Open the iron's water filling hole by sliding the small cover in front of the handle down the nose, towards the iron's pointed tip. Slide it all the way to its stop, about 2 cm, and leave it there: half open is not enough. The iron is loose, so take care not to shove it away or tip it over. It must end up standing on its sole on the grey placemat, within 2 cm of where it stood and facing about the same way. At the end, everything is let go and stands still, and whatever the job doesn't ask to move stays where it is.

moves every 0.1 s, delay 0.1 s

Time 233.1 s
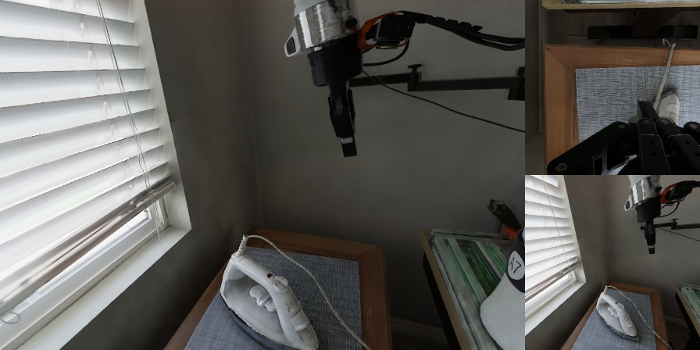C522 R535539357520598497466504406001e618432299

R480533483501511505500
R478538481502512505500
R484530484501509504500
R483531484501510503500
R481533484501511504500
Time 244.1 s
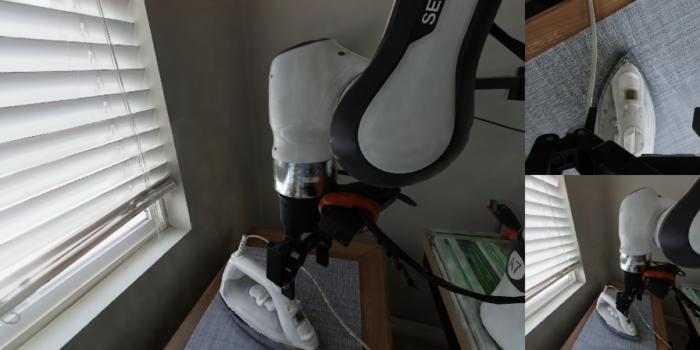C522 R512584332499600499429499430088e576427313

R505495494
R503496498
R502498501
R501500502
R500501502
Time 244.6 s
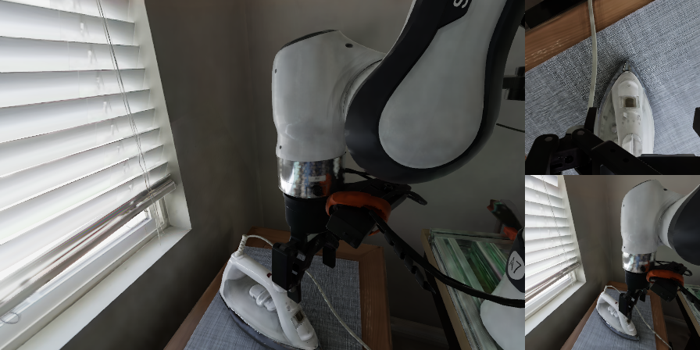C522 R514583330500600500429500430088e579426312

R499502501
R499502501
R499502501
R499502501
R499502501
R499502501
R499502501
R498502501
R498501501
R498501501
R497500501
R498500501
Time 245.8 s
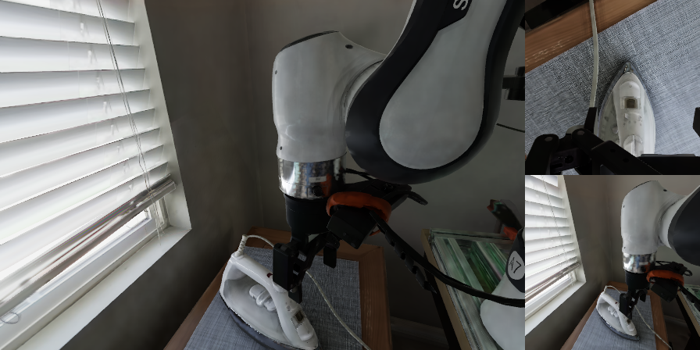C522 R515583330501600500429500430088e579426312

hold
hold
hold
hold
hold
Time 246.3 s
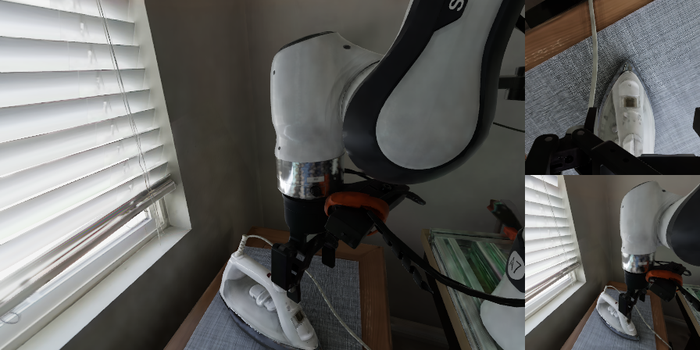C522 R514583330501600500429500430088e578426312

done
